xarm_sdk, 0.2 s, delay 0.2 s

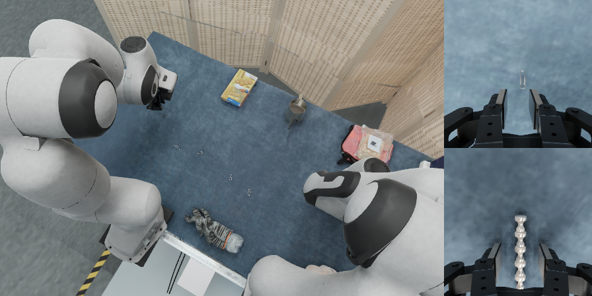R 372 -301 25, 1 0 -100, -40 91 0, 35. L 378 399 96, 2 0 -100, -97 -25 -2, 22. Camera 24 -47 1021, 31 16 -94, 46 -89 0
right.set_servo_cartesian([372.2, -301.1, 25.4, -179.9, 0.3, -156.2])
right.set_gripper_position(355)
left.set_servo_cartesian([377.8, 399.0, 96.2, -178.9, -0.4, -75.6])
left.set_gripper_position(220)

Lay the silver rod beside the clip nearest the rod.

right.set_servo_cartesian([374.1, -300.2, 22.9, -179.8, 0.1, -156.2])
right.set_gripper_position(360)
left.set_servo_cartesian([371.9, 398.7, 101.8, -180.0, -0.1, -75.6])
left.set_gripper_position(224)
